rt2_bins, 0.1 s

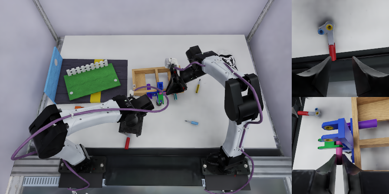R 307 -66 125, -21 87 -46, 96 8 -28, 11. L 129 91 70, 17 -5 -98, -13 -99 3, 40. Camera -181 12 955, 48 2 -88, 1 -100 -2

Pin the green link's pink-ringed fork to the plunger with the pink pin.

0 128 128 128 128 128 128 255 126 129 127 128 132 127 138
